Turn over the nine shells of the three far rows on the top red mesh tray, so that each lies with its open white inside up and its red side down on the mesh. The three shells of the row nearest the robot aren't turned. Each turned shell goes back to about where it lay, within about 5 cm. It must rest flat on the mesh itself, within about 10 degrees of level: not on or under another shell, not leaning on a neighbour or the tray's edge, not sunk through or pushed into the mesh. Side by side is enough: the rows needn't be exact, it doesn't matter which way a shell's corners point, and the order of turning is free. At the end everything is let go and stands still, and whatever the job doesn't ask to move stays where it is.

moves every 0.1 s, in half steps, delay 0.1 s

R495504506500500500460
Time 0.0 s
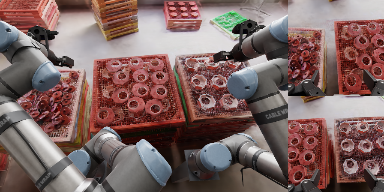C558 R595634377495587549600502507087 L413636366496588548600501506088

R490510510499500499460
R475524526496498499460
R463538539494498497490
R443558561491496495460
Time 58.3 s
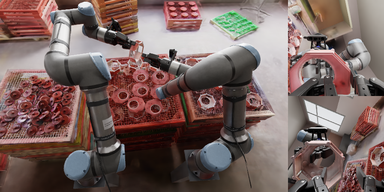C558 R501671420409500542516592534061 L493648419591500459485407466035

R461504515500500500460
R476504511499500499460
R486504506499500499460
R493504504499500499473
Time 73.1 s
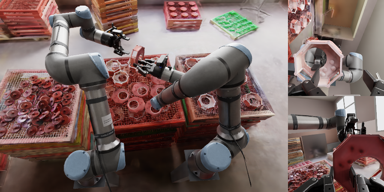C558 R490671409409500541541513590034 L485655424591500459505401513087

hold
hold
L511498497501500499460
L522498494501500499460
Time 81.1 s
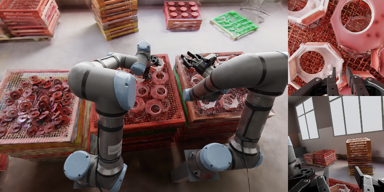C558 R567672430439500579578513561055 L507730425504600504555502416025

R567498508500512500500 L579458503501480499500
R545498504500508500500 L619470504501468496500
R528498502 L647480506501460496500
R514498500 L664490506500456494500
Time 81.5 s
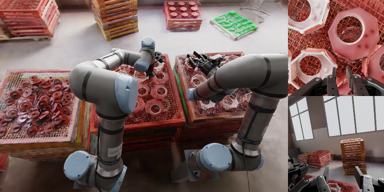C558 R575672431443500582582513556055 L515724425504600505561502421025

R507498501 L671494507500454494500
L649496505500462494500
L626498503498468496500
L586498501500478497500
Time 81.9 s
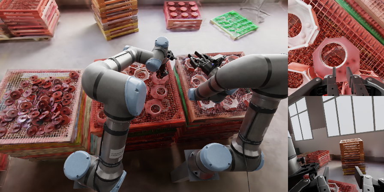C558 R577672431444500583582513556055 L534723427505600506574500433025

L554498501499486499500
L530498500499492499500
L514500500
L507500498
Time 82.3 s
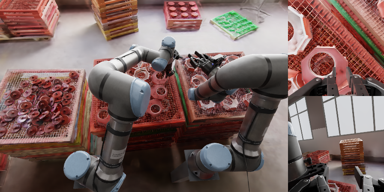C558 R577672431444500583582513556055 L542723427506600507579500439025

L504500498
hold
hold
hold
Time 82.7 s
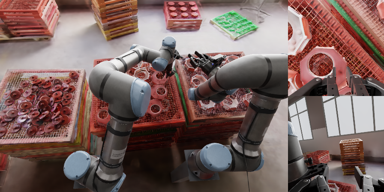C558 R577671431444500583582513556055 L543723427506600506579499439025

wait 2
L499500499501502501524
L499500499503502500524
L497508500503504500524
L497516500503504500523
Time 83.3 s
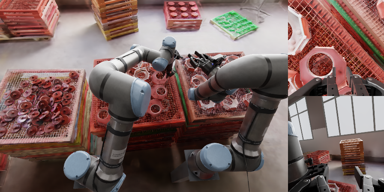C558 R577671431444500583582513556055 L543724427506600506579499439032

L500532503503502500509
L502548504
L503558506
L503562506
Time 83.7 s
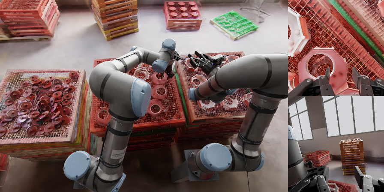C558 R577671431444500583582513556055 L543727427506600507578500438048

L502552504
L503542503
L501528501
L501518501
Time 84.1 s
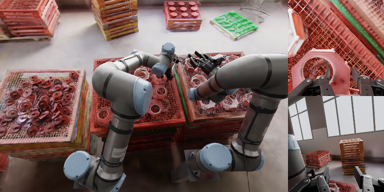C558 R577671431444500583582513556055 L543733427506600508578500438048

L500510500
L500506500
hold
hold
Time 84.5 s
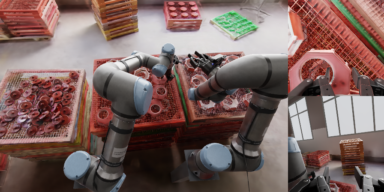C558 R577671431444500583582513556055 L543735427506600507578500438048

hold
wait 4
R500500500500500500533 L500498500500500500460
R500500500500500500533 L501498501500500500460
R500500500500500500533 L500498500500500500460
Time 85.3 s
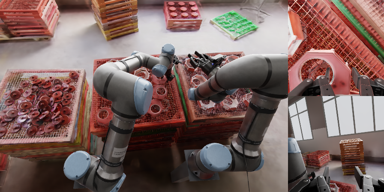C558 R577671431444500583582513556055 L543735427506600507578500438048

R500500500500500500533
R500500500500500500522 L500492500500500500465
R500500500500500500507 L500484500500500500465
L499464499500500500465
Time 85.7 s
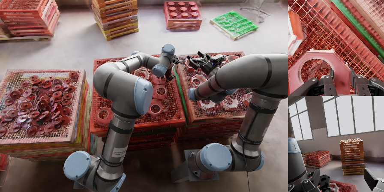C558 R577671431444500583582513556087 L543735427506600507578500438035

L497442497
L497410497
L496386496499502499490
R499500499 L487352493497508492490
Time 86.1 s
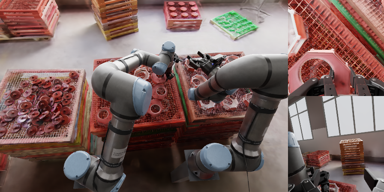C558 R577671431444500583582513556087 L543729427506600507578500438035

L480324489494516486490
R487498496496498507500 L461298480490532469490
R474496492492494512500 L447280472489546457490
R447492483482488525500 L418278462488568434490
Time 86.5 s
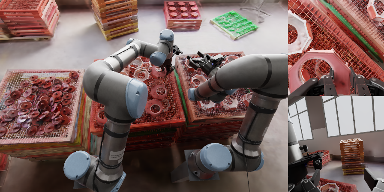C558 R576671431444500583582514556087 L540710426512599504574494433035

R421488476476482535500 L395280454490582417490
R383484464459474549500 L372306449498594397490
R354480454448466561500 L361334447505596387490
R377484462455472551500 L385376459508574404490
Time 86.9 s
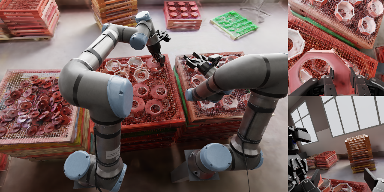C558 R568670428438500579575530559087 L529685421541591489543470415035

R361482455447468554500 L381408463515568399490
R397488467460476540500 L404436474516552416490
R376484460451470547500 L399454474518550410490
R406488469462478535500 L414468480517538423490
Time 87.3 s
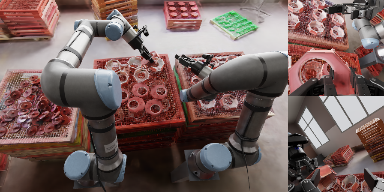C558 R553668424430500571560555559087 L517674416565572476507463407035

R377484462449472543500 L409486480521538416490
R406486472460478534500 L423492486519528427490
R378484463448472541500 L415502483523528420490
R406486472460478531500 L427502487520522429490
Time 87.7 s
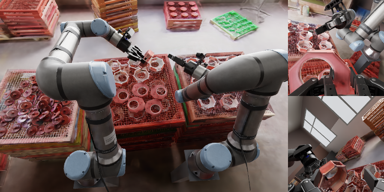C558 R539667419422500562541576551087 L505671413582546467476474406035

R380484467449474534500 L423508486524520421490
R357482465439470539500 L420512483527518416490
R345482467438470537500 L427514484526514420490
R339482470436470536500 L436512487523510428490
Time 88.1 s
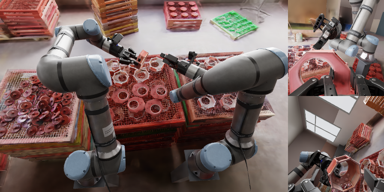C558 R525665415415500553523590537087 L496672411590522461462493408035

R361486479447474527500 L453508492517506447490
R382490488458480521500 L469506495512502464490
R416496496472488512500 L482502499506502479490
R443498502483492506500 L490502499502500489490
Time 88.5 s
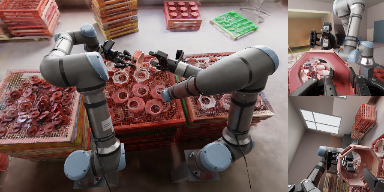C558 R508663413410500543508598517087 L490674409591503459459510409035

R468500503492496503500 L494500500
R482502502
R490502502
R494504503
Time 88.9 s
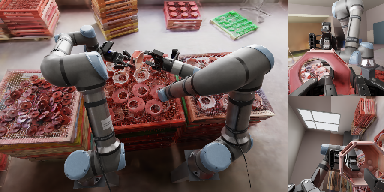C558 R503662412409500541506599512087 L489674409591499459459513410035

R497502503
hold
hold
hold
